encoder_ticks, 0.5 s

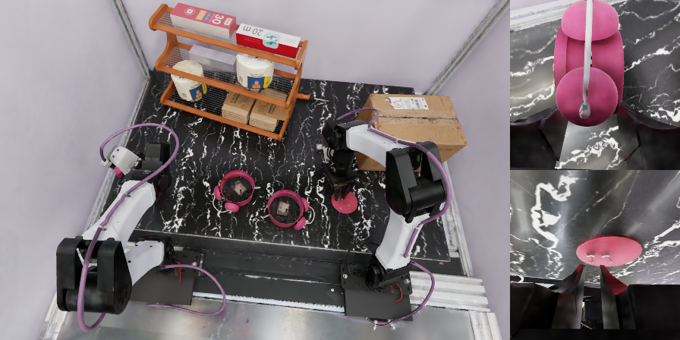R joints 20 114 74 -63 0 0, 250 -214 33, -21 -8 -98, 35 -94 0, 16. L joints 1 63 30 -28 -42 -60, 230 402 84, 36 68 -65, 92 -36 13, 57. Camera -114 46 882, 45 2 -89, 7 -100 1
2277,3348,2893,1328,2050,2043,16,2056,2764,2393,1729,1566,1368,57

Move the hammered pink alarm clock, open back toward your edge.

2277,3349,2893,1328,2050,2043,16,2061,2779,2382,1798,1517,1357,17
